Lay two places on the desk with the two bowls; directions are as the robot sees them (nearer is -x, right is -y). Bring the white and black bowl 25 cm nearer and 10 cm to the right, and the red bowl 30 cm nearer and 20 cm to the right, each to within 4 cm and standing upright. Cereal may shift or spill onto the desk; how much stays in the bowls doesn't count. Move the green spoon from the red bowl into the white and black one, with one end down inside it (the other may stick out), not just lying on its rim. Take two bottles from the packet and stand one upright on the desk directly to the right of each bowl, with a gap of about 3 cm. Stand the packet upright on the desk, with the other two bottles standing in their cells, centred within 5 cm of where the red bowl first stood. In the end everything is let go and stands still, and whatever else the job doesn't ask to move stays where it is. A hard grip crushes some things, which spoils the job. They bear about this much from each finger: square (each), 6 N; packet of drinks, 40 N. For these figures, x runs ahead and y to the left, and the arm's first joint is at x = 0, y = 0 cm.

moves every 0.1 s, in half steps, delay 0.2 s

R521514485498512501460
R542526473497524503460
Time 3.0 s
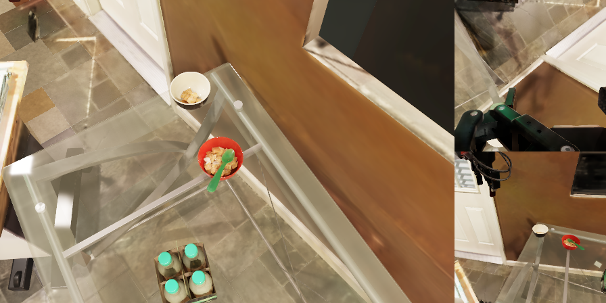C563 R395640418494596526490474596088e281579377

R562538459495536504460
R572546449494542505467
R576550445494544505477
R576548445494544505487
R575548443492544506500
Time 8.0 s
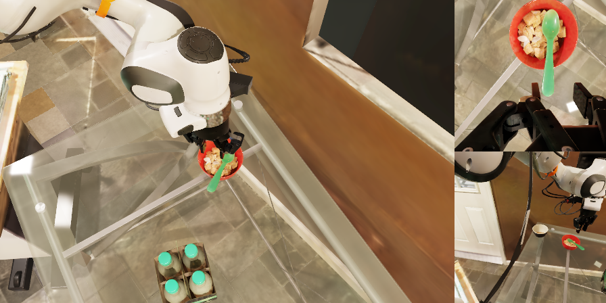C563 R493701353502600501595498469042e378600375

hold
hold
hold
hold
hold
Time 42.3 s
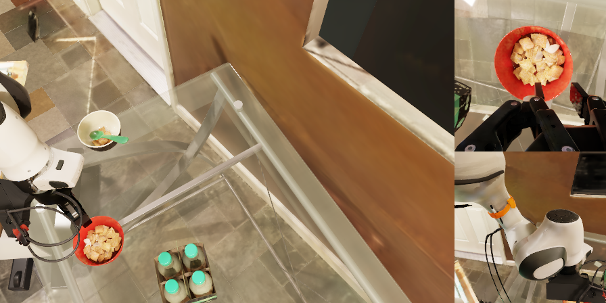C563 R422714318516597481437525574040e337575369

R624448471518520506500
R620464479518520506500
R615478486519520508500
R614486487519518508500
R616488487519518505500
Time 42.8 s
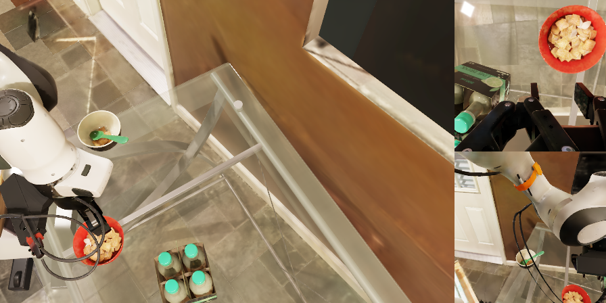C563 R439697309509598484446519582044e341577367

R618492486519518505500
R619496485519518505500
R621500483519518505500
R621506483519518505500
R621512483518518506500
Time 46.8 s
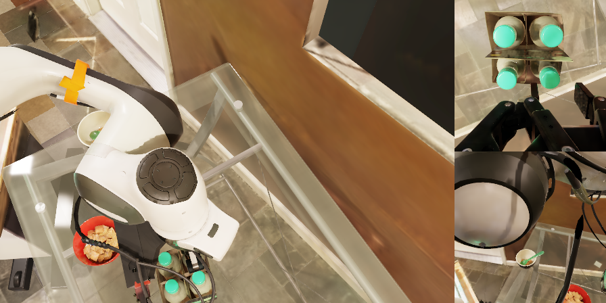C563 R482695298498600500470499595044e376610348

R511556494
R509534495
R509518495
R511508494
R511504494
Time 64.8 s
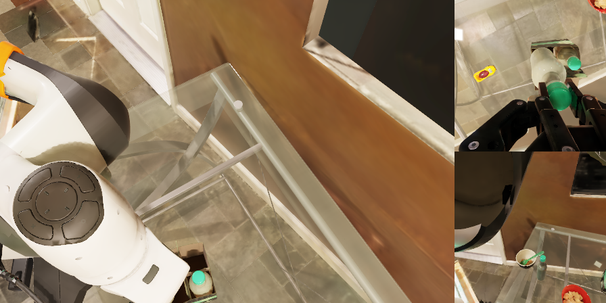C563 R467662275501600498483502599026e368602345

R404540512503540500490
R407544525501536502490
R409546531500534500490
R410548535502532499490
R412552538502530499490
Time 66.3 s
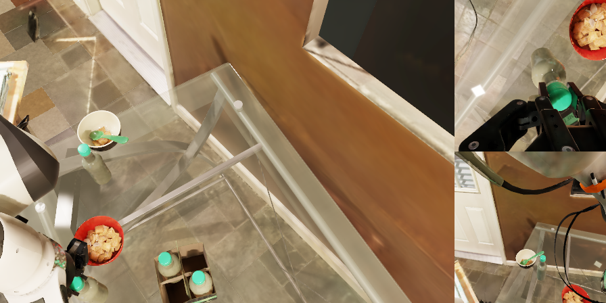C563 R430697280499600501537500593026e349584355

R497516505
R500510503
R503508500499504498490
R504508499
R506506498
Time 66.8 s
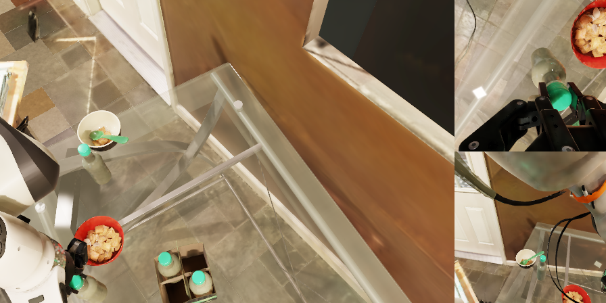C563 R427703282499600501538500592026e349584355

R509506498
R510508497
R512504495
R512498495
R510498497
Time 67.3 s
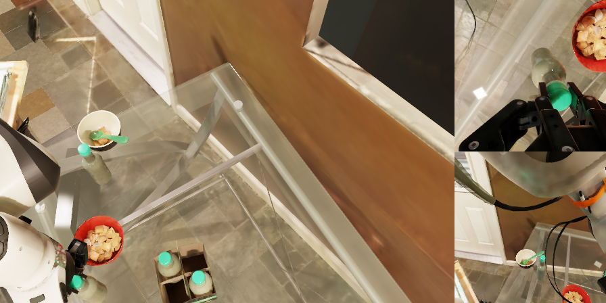C563 R427705282499600500539500592026e349584354

R510498497
R510498497
R510498497
R510498497
R510498497
R509498498
R509498498
R509498498
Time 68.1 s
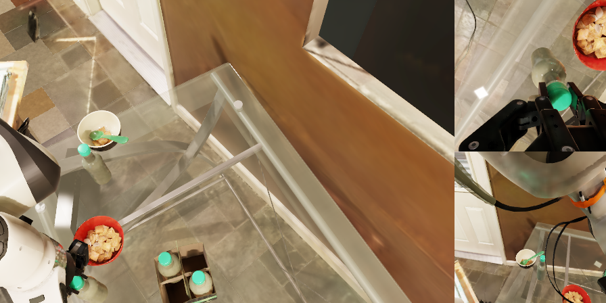C563 R427705282499600500540500592026e349584354

R506498498
R502498496
hold
hold
hold
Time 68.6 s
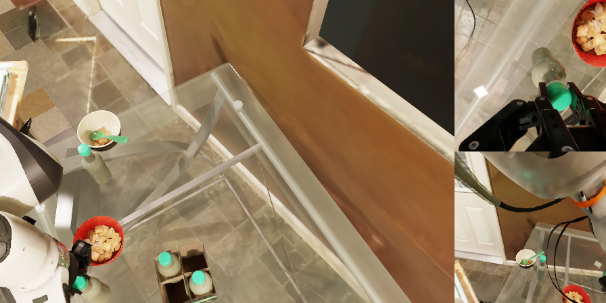C563 R428705281500600500540500592026e350584354

R497498503
R497498503
R497498503
R497498503
R497498503
R497498503
R497498503500500500518
R497498503500500500518
R497498503500500500518
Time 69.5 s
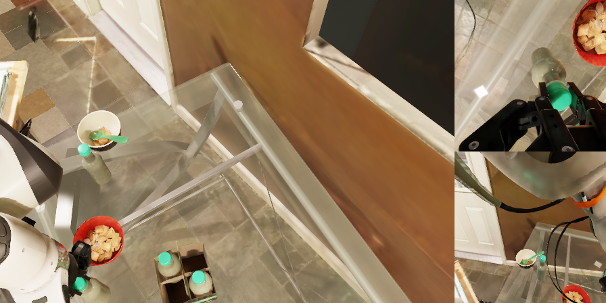C563 R428705281500600500540500592026e350584354

R497498503500500500511
R497450505
R498402510
R522388508500508500500
R545396507500516500500
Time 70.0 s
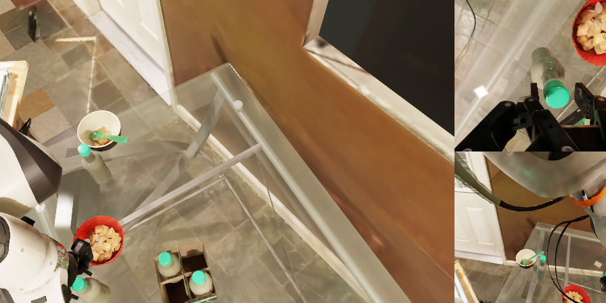C563 R428701281500600500540500592044e349584355

R569436511500530500540
R585474513498542501540
R598504512500548503540
R604522510500550503532
R606530503500550503522
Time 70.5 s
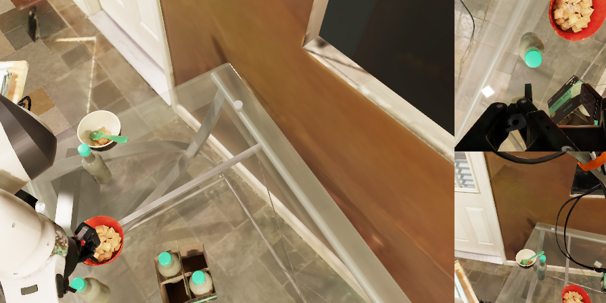C563 R437685284501600500553499585061e348582357

R608530499500552503513
R610528498498552504500
R610526498498552504500
R607526498498550504500
R597526495498546504500
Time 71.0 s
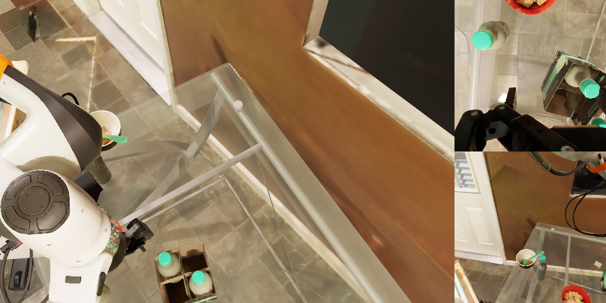C563 R455687287501600501577498564088e358589355

R582524492498538504500
R570524491497532503500
R560522492498528501500
R552520494498524501500
R546520496498520501500
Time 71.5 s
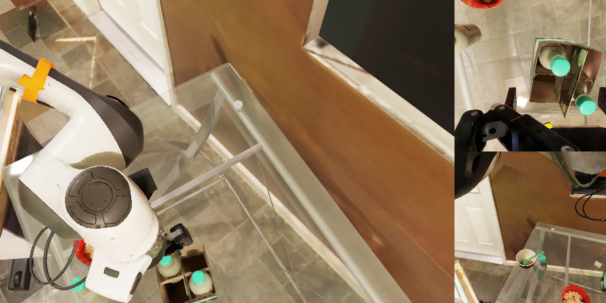C563 R469688289500600501590499543088e368598352

R539518497498516501500
R536518499498514501500
R534518501498514501500
R528518500498512501500
R526520500498510501500
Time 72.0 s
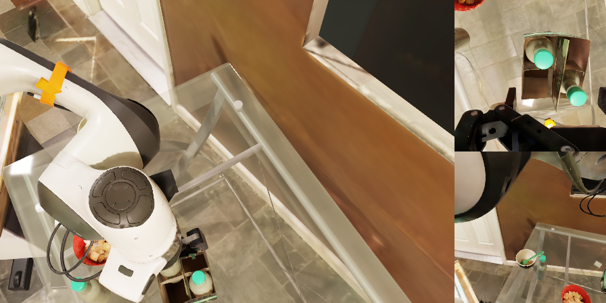C563 R475689289501600501594499533088e372603351

R526520500500510503500
R520520499500508503500
R520518499
R516518500
R513518500
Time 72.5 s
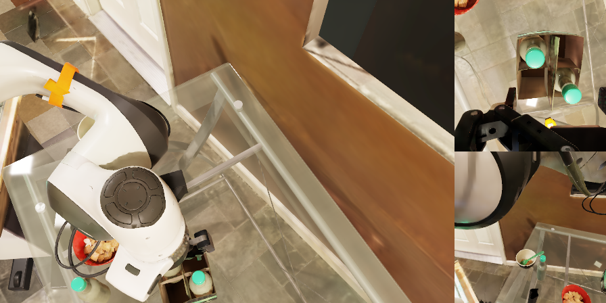C563 R477689289500600501596500529088e374605351

R511518501
R511518501
R511516501
R507512499
R504506499
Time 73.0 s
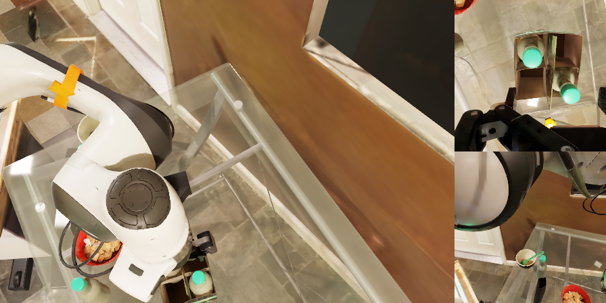C563 R478690289500600501596500528088e375607351

hold
R497496497
R497496500
R497498500
hold
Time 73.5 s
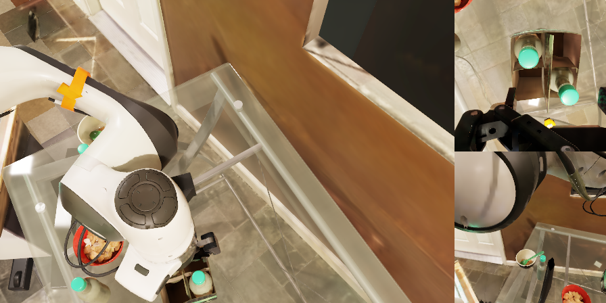C563 R479691288499600500596501527088e377609351

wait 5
R499528498
R502558496
R502576496
R506584495
R506572495
R505554496498498494500
R504530499498498494500
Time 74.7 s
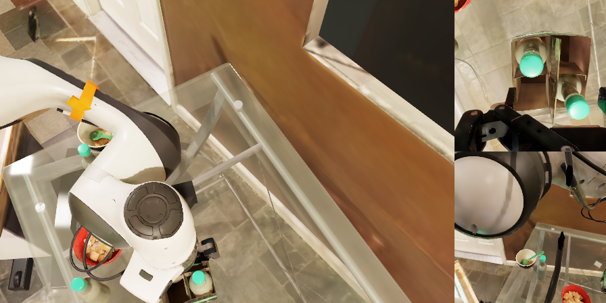C563 R478700288497600501596502527088e378611350

R503514500498498494500
R503506500498498494500
R504502502498498494500
hold
hold
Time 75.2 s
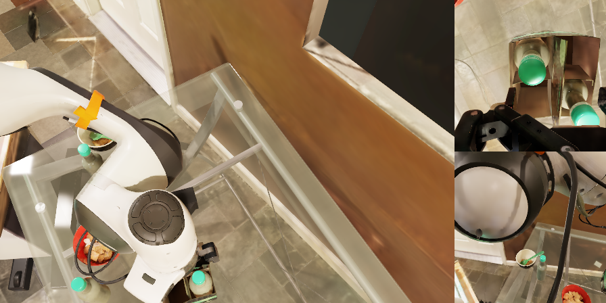C563 R478705288498600501596502527088e379612350

R500502503500498497460
R498500504500498497460
R498498504502496499460
R498498504500498500460
R500498503500498500460
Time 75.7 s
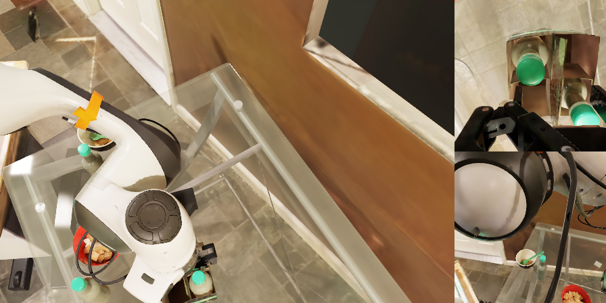C563 R479706288500600500596500527065e378612350

R501498502500498500460
R501498502500498500460
R500498500500498500465
R499500498500498500474
R499500498500500500484
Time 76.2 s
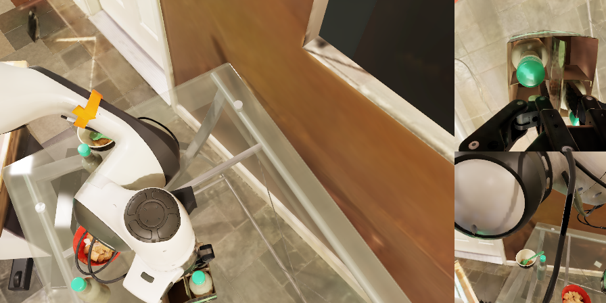C563 R479706288500600500596500528016e378611350

R499500498500500500493
hold
R501472507
R501444514
R510442544
R514442571
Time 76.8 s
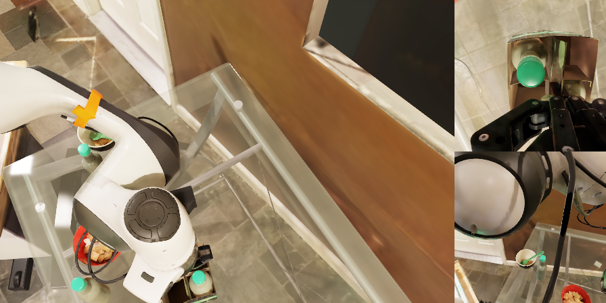C563 R479705289500600500596500528002e378610351

R516452593
R515464604
R515472604498504504498
R513476595497506503498
R514476587497506503498
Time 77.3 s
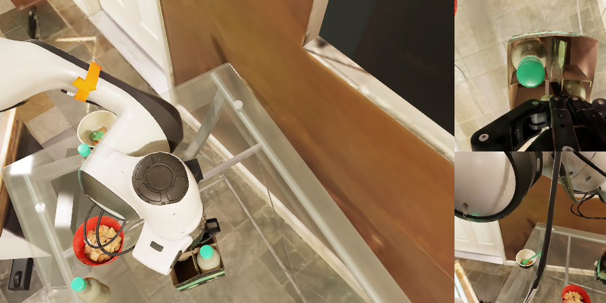C563 R483701304501600502595499530002e377606356

R516476583496506501498
R519476580493506501498
R520476582493506501498
R522476583492506499498
R522476580492504499498
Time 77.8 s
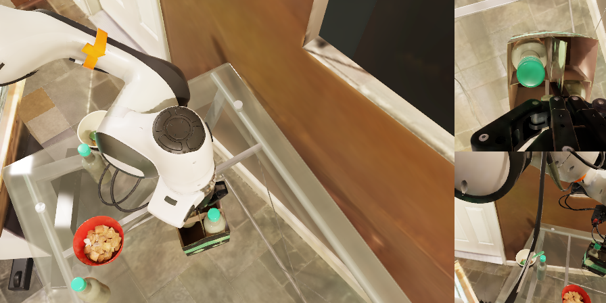C563 R486701321499600504595500530002e377603362

R522476580492504499498
R522474580492506499498
R524474576493506498498
R525474578493506498498
R525476578493506498498
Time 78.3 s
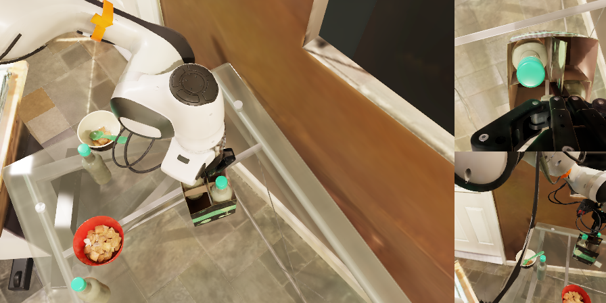C563 R490701339499600503595500530002e378602368

R527476577492506499498
R525478575492506499498
R525478568492506499498
R523478551493504498498
R521490532493504498498
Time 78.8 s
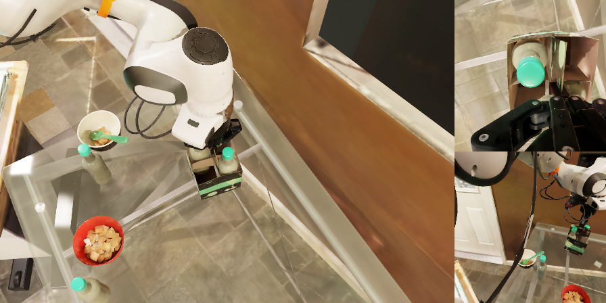C563 R494700358499600503595500530002e379601374

R520500515493506498498
R519508505493506498498
R520512502493506498498
R520512502493506498498
R521508503493506498498
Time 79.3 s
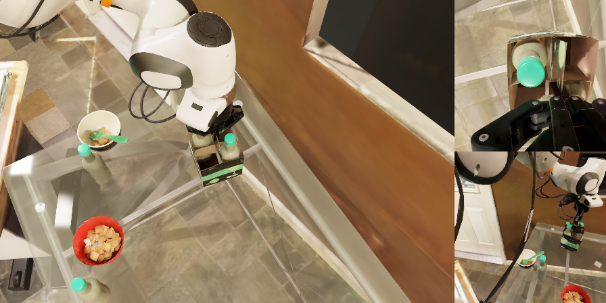C563 R494702364499600503595500530002e379602376

R521504503493506498498
R520502499493504498498
R520504496493504498498
R521500493492504496498
R519498492492504496498
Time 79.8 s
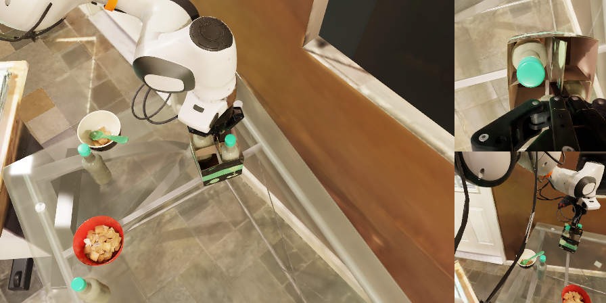C563 R494706366498600504595500530002e380603377

R519498492493504498498
R518498493493506498498
R516498492493506498498
R516498492493506498498
R515498493493504498498
